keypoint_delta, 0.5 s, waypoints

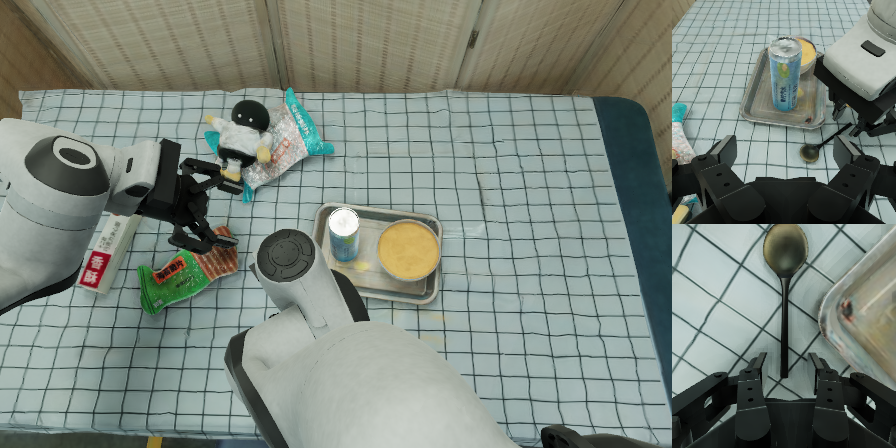R -64 832 170, 1 100 1, 81 -2 59, 36. L -178 689 294, 75 67 -1, 0 -1 -100, 85. Camera 860, -2 93 37, 100 2 0

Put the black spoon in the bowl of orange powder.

R495509507493499495501502500 L500500500500500495500500504
